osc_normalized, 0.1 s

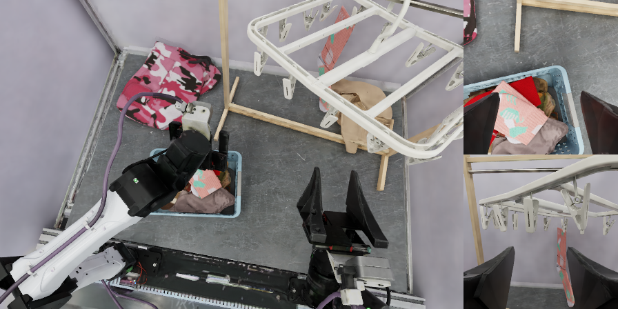R 256 -159 449, 85 7 53, 8 -100 0, 57. L 339 91 248, 77 -17 -62, -9 -98 15, 85. Camera 149 0 858, 28 5 -96, 17 -99 0

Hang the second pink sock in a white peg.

[0.000, 0.000, 0.000, 0.000, 0.000, 0.000, -0.34, -0.001, 0.058, -0.081, 0.000, 0.131, 0.203, -1.00]
